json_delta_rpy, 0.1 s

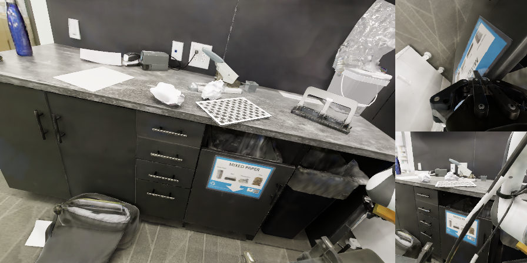R 347 -496 -196, 22 -26 -94, 75 66 0, 0. Camera 32 367 358, 82 -24 -52, -18 -97 18

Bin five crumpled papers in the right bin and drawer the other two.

{"arm": {"position": {"x": 22.3, "y": 4.2, "z": -0.2}, "rotation": {"roll": -1.4, "pitch": -1.5, "yaw": 1.3}}}
